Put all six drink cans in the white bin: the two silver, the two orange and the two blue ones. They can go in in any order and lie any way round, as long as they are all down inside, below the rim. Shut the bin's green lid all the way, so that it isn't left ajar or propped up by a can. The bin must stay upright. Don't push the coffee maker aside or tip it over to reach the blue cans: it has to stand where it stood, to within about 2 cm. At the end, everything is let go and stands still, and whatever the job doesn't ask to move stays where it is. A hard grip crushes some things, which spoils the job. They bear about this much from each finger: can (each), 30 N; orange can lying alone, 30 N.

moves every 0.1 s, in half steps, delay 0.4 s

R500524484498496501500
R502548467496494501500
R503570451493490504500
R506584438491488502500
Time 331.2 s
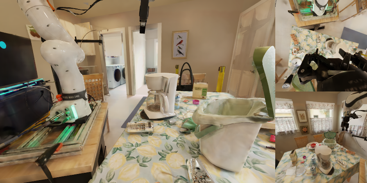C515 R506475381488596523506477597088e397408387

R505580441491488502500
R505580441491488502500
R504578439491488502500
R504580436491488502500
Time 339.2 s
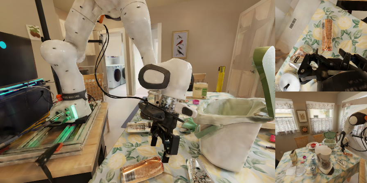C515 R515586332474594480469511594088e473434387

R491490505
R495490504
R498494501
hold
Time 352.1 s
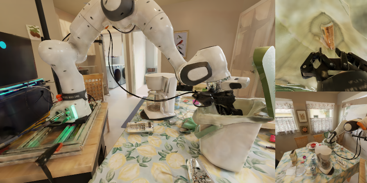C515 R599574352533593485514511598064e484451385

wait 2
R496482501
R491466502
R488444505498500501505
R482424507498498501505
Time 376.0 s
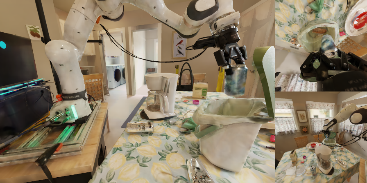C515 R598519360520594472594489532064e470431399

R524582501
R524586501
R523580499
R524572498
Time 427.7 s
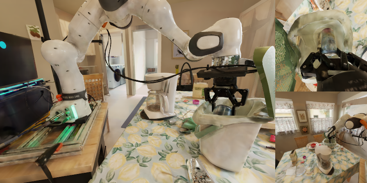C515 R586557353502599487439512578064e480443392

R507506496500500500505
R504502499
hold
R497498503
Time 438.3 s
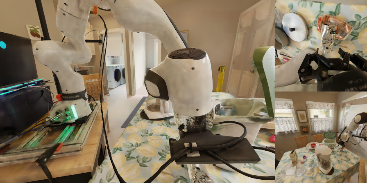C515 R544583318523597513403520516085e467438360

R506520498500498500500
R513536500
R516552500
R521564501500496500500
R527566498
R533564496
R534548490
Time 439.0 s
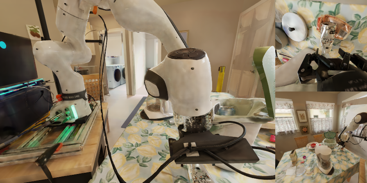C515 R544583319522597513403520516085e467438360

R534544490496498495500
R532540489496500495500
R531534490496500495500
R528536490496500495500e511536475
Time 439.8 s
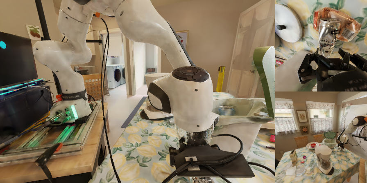C515 R545593321520597515403517515085e471445358

R521524488495498497500
R521516488495498497500
R521512488495498497500
R520512486495498497473
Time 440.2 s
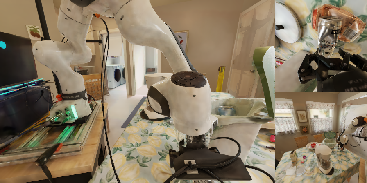C515 R545596321521597515403518516085e471446356

R518512487495498497473
R518512487495498497476
R518512487495498497486
R518512487
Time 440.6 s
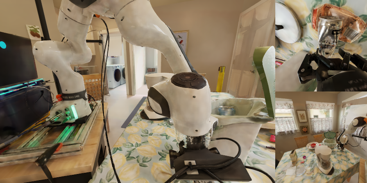C515 R545596321521597515403518516083e472447356

R515514490
R511514494
R507514496
R503514500
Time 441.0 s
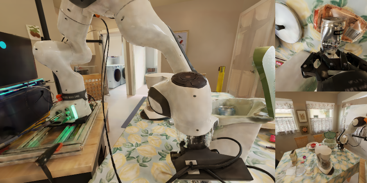C515 R546596321521597514403519515059e472447356

R500514500
R498514501
R497514503
R497514503
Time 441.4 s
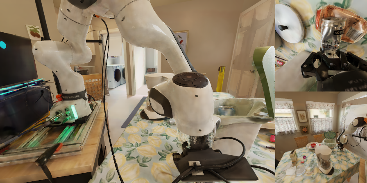C515 R548596320523597513403521514059e472448355

R497514503
R497514503
R497514503
R497514503
R497514503
R497514503
R497514503
R497510503501502502507
R497506503501502502507
R497506503
R498500501501502502493
R500494500500502500494
R500490500
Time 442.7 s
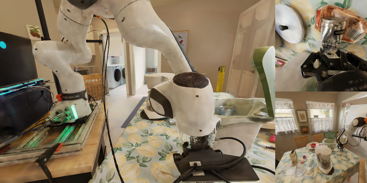C515 R548596319523597513403521514063e472448355

R498490501
R500492503
R500492503
R500492503
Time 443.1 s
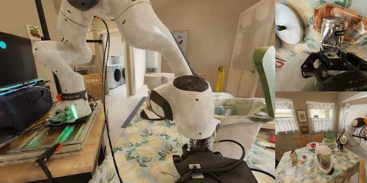C515 R548598319522597513403520514060e472449355

R498492501
R498492501
R498492501
R497492503
R495494504
R495498504
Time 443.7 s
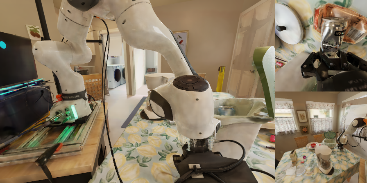C515 R548598319522597513403520515060e472449355

R494500505
R494500505
R494500505
R495498504
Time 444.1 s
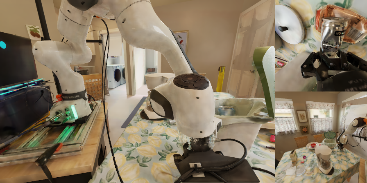C515 R548597319523597513403521515060e472449355

hold
hold
hold
hold
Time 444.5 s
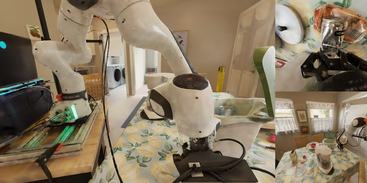C515 R548597320522597513403520515060e472448355

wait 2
R499472498
R495444497500504500500
R489404496500512500500
R479376497498518501500
R469352500498528501500
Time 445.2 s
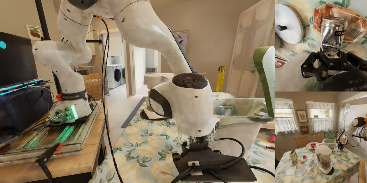C515 R548596320522597513403520515060e471447356

R461340504499536498500
R458334509499540496500
R456334513499542490500
R467336523500540484500
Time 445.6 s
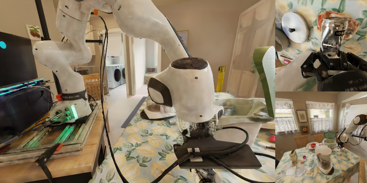C515 R548585318524596510405522521060e468440359

R477338529502538480500
R516356547504538476500
R548374561505540472500
R568414566508536475500
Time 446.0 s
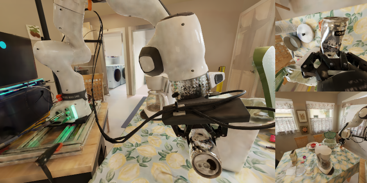C515 R545561318529596504411526538060e457425369

R577446564507532481500
R580470556507530484500
R562486534505524488500
R570490531507522489500
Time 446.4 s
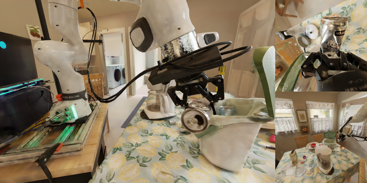C515 R548539325540592500423534555060e445415377

R578492528507524489500
R592492533508526488500
R586498525505520491500
R590502524505520491500
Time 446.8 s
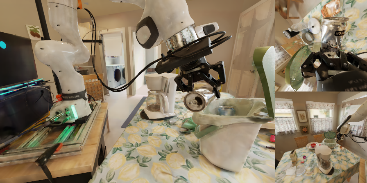C515 R557533335546589498434536565060e444414382

R595506520505520491500
R603504524507524489500
R590506514504518492500
R595510514504518492500
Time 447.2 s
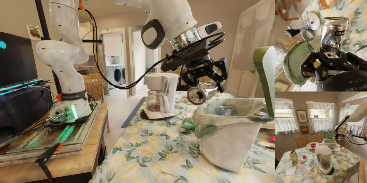C515 R566531343550587497443535574060e447415384

R594512510504518492500
R594512510504520492500
R589514507502518493500
R580518499502514493500
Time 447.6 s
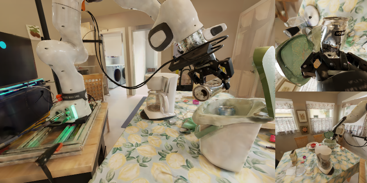C515 R576530350553585497452533581060e452417385

R570520491501510494500
R564520483499508496500
R557518481499508496500
R553516485498508494500
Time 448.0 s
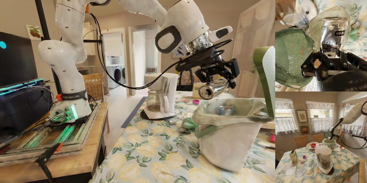C515 R585530354554584496460531586060e458420387

R548516486497506497500
R547516487497506497500
R545516486497506497500
R541514487497504497500
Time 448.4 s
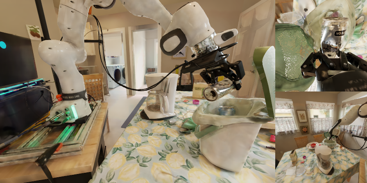C515 R590532355555583495463529588060e462423388

R535512486
R531510484
R527508485
R524508485
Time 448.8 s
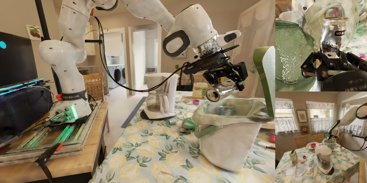C515 R593533355556583495466529590060e464425388

R523508486
R523510486
R521510488
R516508492
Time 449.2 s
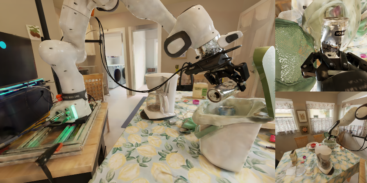C515 R595533355556583494466529590060e465426388

R511504494
R505500496
hold
R496496501
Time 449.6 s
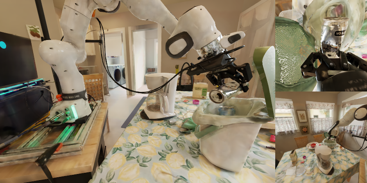C515 R596534354556583493467530589060e467427388

R496496501
R494498502
R494498502
R494498502
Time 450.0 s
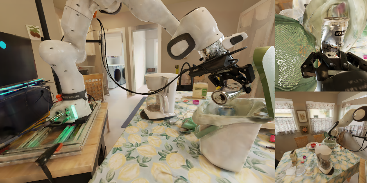C515 R598535353557582493467531589060e468429388

R494498502
R494498502
R494498502
R494498502
R494498502
R494498502
R494498502
R494500502
R497500503
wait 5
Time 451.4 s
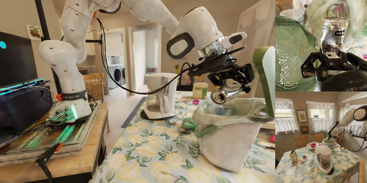C515 R597534353556582493467530589060e468428388

R506526495
R512552490
R514574486
R516590482
R519590479
R525582480
R529568481
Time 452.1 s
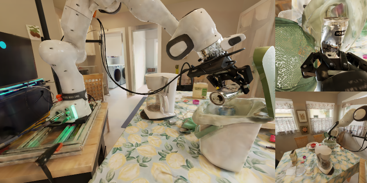C515 R597537353556582493467530590060e468429388

R528558484
R527548485
R524544488
R523538486
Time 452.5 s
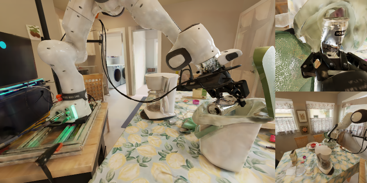C515 R595549352555583493467530590060e473434385

R521536488
R521526488
R522518489
R522512489
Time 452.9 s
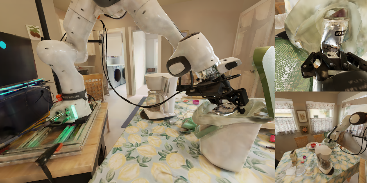C515 R596555352555583493467530590060e475438383

R522508489
R522508489499498496508
R522508489500498497508
R518510490500500497507
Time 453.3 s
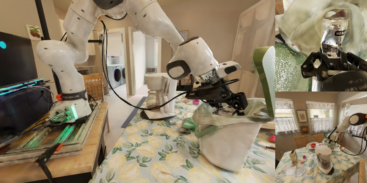C515 R595558351555583493467530590060e477440381

R512508493
R509506498
R504502502
hold
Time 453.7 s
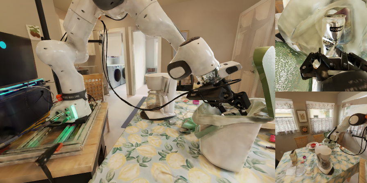C515 R597558351556582493467530589068e477440380

R498496501
R496496501
R496498501
R496498501
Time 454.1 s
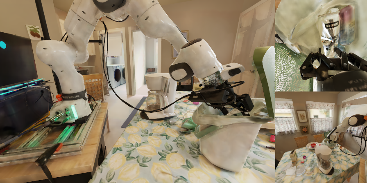C515 R599560350557582493467530590069e478442380

R496498501
R493482504
R489466506
R486446509500500503505
R482430513501500504505
R477416522502502512500
R470406530505504519500
R468402540506508529500
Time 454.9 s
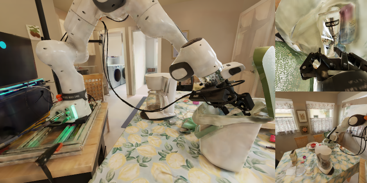C515 R599558350558581493468531589069e478442380

R463406546506512539500
R460422546506514545500
R464436541504516546500
R470452530500518544500
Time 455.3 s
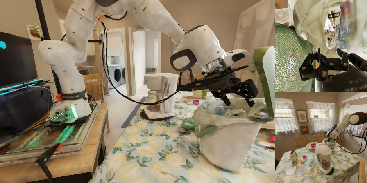C515 R600546352555583492466531589074e475436387

R477464519499518543500
R483480504497514531500e511510507
R488494489494512521500
R491506479493510514500
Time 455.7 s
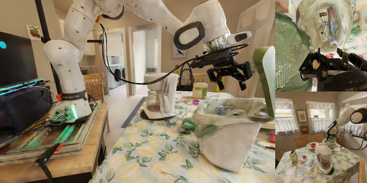C515 R597534361539592495464520591074e470430397

R491512476493510511500
R491510476495508509500
R491506479494508508500
R493502482495506507500
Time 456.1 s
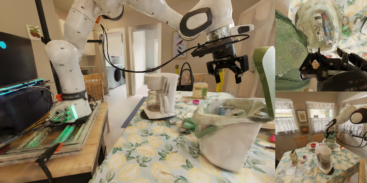C515 R596529366527596495464515592074e469430399

R495500488498504504500
R499500496
hold
hold
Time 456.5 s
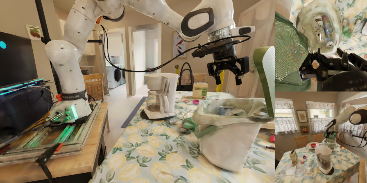C515 R595530364524597493466516593074e470431399

hold
hold
R476506484502504499511
R452514467502510499511
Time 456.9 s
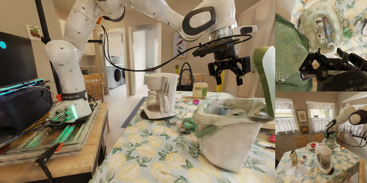C515 R595530363523597492467516593074e471431399

R453514469502510499508
R438516463505510496500
R428514464506512495500
R420514463508512494500
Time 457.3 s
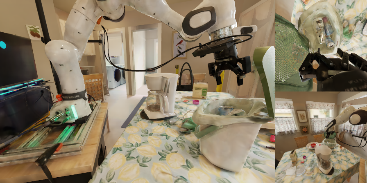C515 R594531362522597491468516593081e471431399

R410512461511514494500
R406512462512514493500
R404512463512514493500
R423508476512510493500
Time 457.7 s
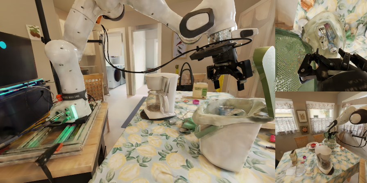C515 R588534354520597490473516595085e469430397

R423508476511508494500
R421510474512508495500
R413512468512508495500
R428510476511506494500
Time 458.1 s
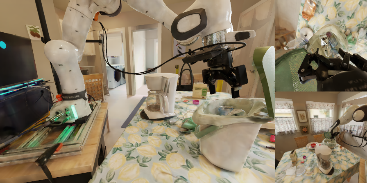C515 R577537345519598490482513597085e465426394

R426510473512506495500
R424510472513506497500
R418514467514508498500
R430510475514506498500
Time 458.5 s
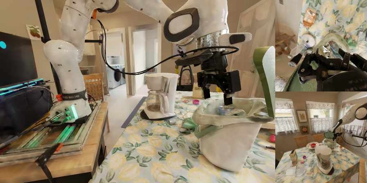C515 R567540338517598492488510599085e462423392

R431518477514508501500
R431524477517512504500
R427534472518516509500
R441530479515512506500
